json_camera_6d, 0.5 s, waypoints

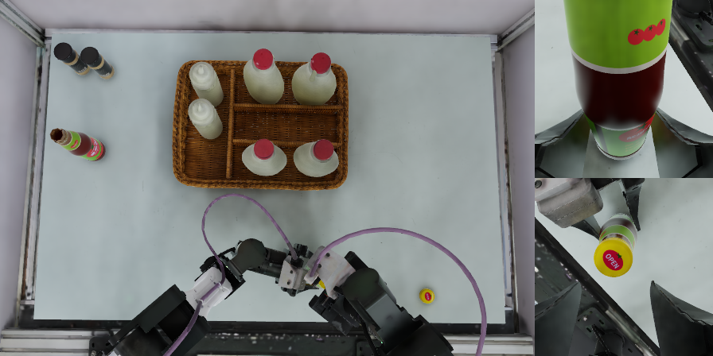R 137 210 791, -40 -17 90, 63 -77 14, 62. L 114 215 943, 96 27 9, -26 96 -14, 53. Camera 1008, 0 -11 -99
{"right": {"position": [0.137, 0.210, 0.791], "rotation": [-0.667, -0.622, -0.411, 0.629, -0.765, 0.137], "gripper": 0.062}, "left": {"position": [0.114, 0.215, 0.943], "rotation": [0.122, -0.109, -0.986, -0.256, 0.957, -0.138], "gripper": 0.053}}

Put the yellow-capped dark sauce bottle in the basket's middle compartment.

{"right": {"position": [0.115, 0.196, 0.804], "rotation": [-0.447, -0.389, -0.805, 0.508, -0.851, 0.129], "gripper": 0.063}, "left": {"position": [0.114, 0.215, 0.943], "rotation": [0.122, -0.110, -0.986, -0.257, 0.957, -0.138], "gripper": 0.036}}
